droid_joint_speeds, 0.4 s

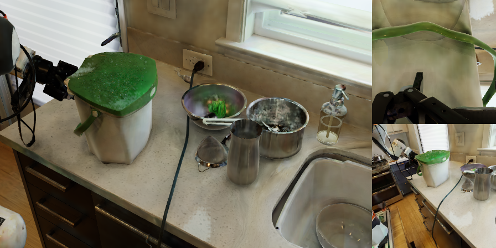R joints 22 17 29 -112 -66 91 133, 522 246 138, 49 -73 -47, 84 55 1, 83. Camera -172 -649 836, 64 49 -60, 60 -80 0

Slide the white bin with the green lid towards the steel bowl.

[0.05, 0.02, 0.01, 0.07, 0.02, -0.07, -0.02, 0.00]
